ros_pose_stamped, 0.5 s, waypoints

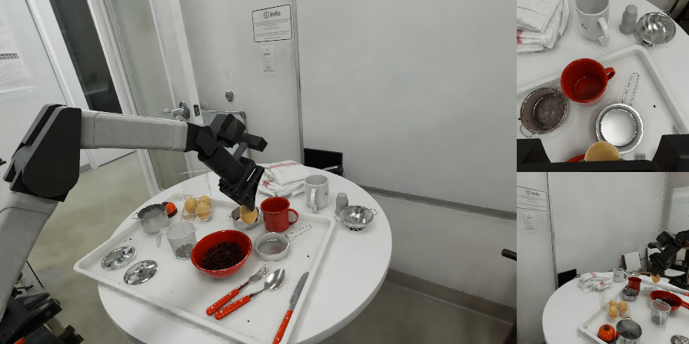R 545 -112 165, 57 -15 -81, -28 -96 -2, 35. Camera 46 -511 560, 74 51 -43, 52 -85 -12
pose: {position: {x: 0.5452, y: -0.1124, z: 0.1649}, orientation: {x: 0.942, y: -0.137, z: 0.305, w: 0.036}}
gripper: {position: 0.0349}

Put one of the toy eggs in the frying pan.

pose: {position: {x: 0.5373, y: -0.1361, z: 0.1498}, orientation: {x: 0.950, y: -0.128, z: 0.281, w: 0.036}}
gripper: {position: 0.0237}
